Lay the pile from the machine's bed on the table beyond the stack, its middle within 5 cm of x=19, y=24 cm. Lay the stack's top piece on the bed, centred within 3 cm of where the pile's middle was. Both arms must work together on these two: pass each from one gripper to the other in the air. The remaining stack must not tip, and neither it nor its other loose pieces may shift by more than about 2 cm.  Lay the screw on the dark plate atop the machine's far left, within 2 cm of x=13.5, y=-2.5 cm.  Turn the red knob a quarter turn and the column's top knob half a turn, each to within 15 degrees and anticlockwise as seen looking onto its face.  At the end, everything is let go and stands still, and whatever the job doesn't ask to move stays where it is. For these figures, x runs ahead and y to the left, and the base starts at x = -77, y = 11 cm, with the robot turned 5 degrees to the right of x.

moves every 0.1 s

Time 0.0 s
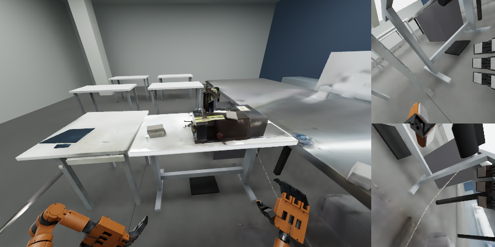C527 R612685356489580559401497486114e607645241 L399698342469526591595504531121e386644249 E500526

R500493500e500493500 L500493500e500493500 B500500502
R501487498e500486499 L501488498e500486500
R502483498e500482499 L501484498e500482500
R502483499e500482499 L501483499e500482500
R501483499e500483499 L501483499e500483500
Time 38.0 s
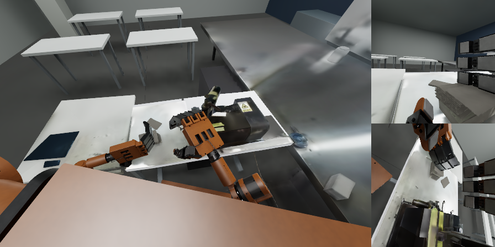C553 R490631321458591501472488405086e584639208 L422668352460525588557432545082e388636233 E511551

L501498498
L501495496
L502492492
L507491483
L511491475
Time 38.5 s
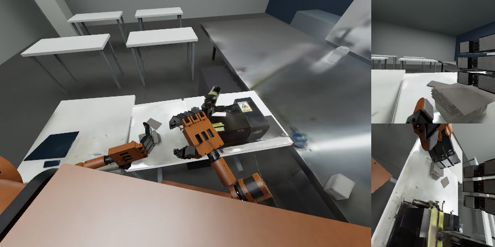C553 R490631321458591501472488405086e584639208 L424665346460525588558432545082e389635228 E511551

L519495472
L525499472
L516500484
L504501496e509499496
Le506500500
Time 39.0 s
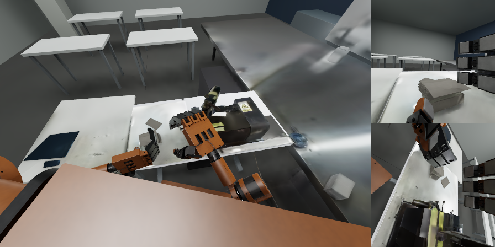C553 R490631321458591501472488405086e584639208 L432665337460526588558432546082e395632219 E511551

hold
hold
hold
L509504493504508498500
L518508486507517495500
L514508493504511497500
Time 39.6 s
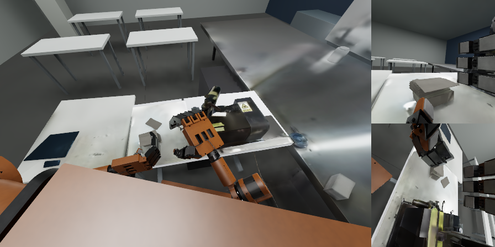C553 R490631321458591501472488405086e584639208 L435667334472522593560428535082e392633223 E511551

L507507502
L501504508
L498502511
L498500511
L498500509
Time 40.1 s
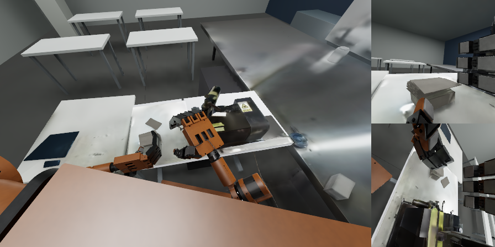C553 R490631321458591501472488405086e584639208 L436668338474521594561427532082e391635228 E511551

L498499506500500500477
L498499505500500500477
L499499505500500500479
L499498506500500500474
L499499506500500500482
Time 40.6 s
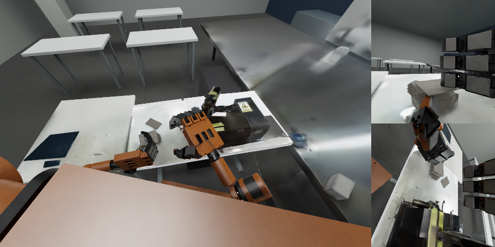C553 R490631321458591501472488405086e584639208 L436668341475521594561427532022e390636231 E511551

L498499506500500500478
L499499503500500500493
L500499501500500500492
hold
hold
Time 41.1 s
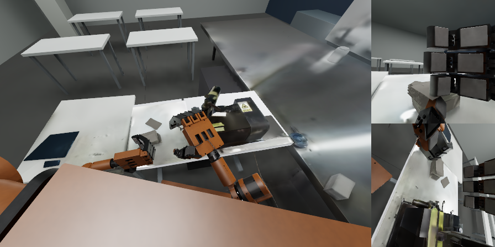C553 R490631321458591501472488405086e584639208 L436667342475521594561427532000e390636232 E511551

L500498500
L500496499
L500491497
L501487495
L502481493
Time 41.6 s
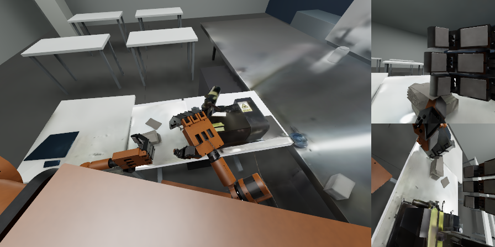C553 R490631321458591501472488405086e584639208 L436663341475521594561427532000e390635230 E511551

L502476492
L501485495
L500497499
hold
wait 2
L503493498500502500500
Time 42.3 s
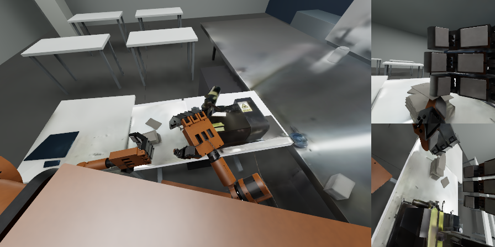C553 R490631321458591501472488405086e584639208 L436658339475521594561427532000e389634228 E511551

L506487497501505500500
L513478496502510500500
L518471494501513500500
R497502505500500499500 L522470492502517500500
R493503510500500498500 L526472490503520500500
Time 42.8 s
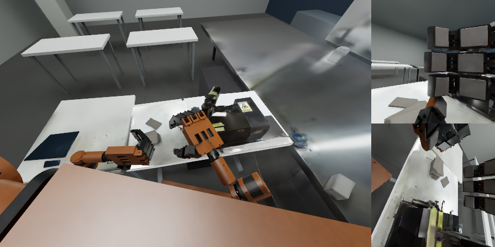C553 R490631323459591501472488405086e584639209 L445646336497519598566427517000e383635236 E511551

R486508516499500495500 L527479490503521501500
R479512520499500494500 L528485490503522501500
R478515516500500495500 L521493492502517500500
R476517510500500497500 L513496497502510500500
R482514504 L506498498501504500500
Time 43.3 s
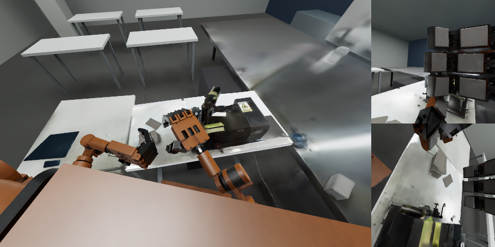C553 R479639330467594500471490405086e574637216 L456640332526516595568427494000e378636253 E511551

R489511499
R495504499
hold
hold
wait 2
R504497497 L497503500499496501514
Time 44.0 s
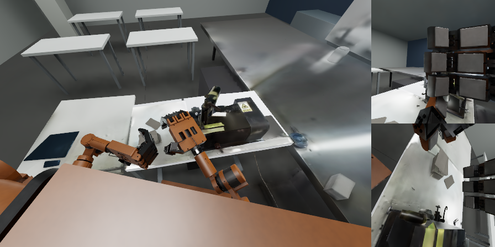C553 R478641330467594500470490405086e571636214 L456640332525516596568427494005e379636251 E511551

R508494494500500501500 L494507500499492502510
R515489490500500503500 L487515499498484503526
R521484487501500504500 L482521498497478504525
R523485486501500504500 L480527499496474505532
R522484486500500505500 L480532500495472505524
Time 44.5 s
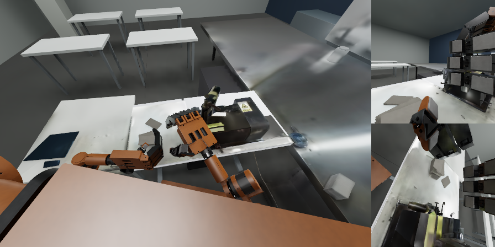C553 R487633324461592501471489405086e580638210 L448650332489521597570432523060e386634229 E511551

R516489490500500503500 L482537504496473505521
R510493494 L485539507496475504514
R504497497 L490529507497483503500
L496518505498491502500e525497494
L499509502499496500500e515499498
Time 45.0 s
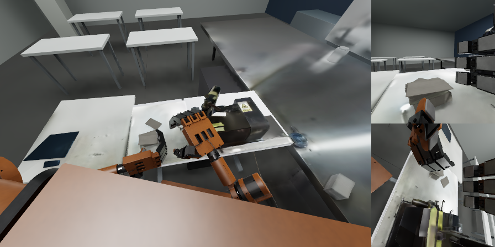C553 R490630322459591501472489405086e585639208 L443665335457523587563438547077e403629214 E511551

L500502501
hold
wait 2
L498504502
L496507504
L496508502
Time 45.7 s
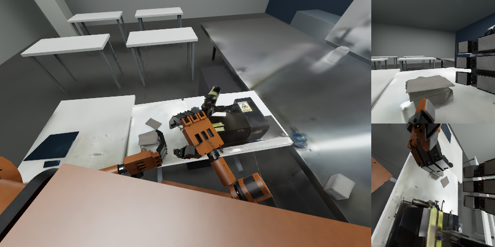C553 R490630322459591501472489405086e585639208 L442667336457523587562438548077e403630215 E511551

L496508500
L494505500
L492502500
L489501499
L487500499
